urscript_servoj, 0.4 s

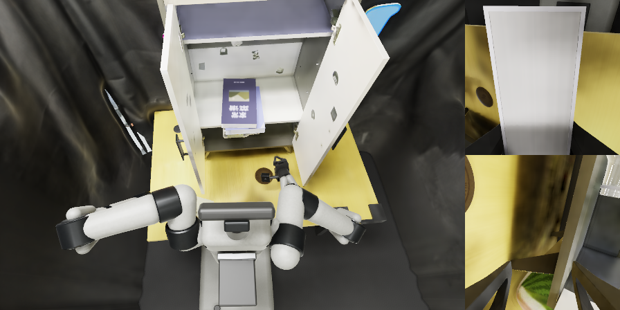R joints 11 67 -33 -123 -52 26 2, 423 -225 126, 88 16 -46, 43 19 88, 56. L joints -49 106 -94 -135 -87 -31 1, 134 210 216, 2 -48 -88, -5 87 -48, 34. Camera -176 11 1321, 48 -1 -88, -3 -100 -1
servoj([0.1845, 1.1696, -0.5777, -2.1413, -0.9062, 0.4522, 0.0331]) # right
rq_move(97) # right
servoj([-0.8558, 1.8550, -1.6381, -2.3487, -1.5107, -0.5377, 0.0243]) # left
rq_move(158) # left

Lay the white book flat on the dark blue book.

rq_move(96) # right
servoj([-0.7764, 1.8078, -1.8264, -2.3816, -1.7662, -0.1414, 0.2121]) # left
rq_move(255) # left
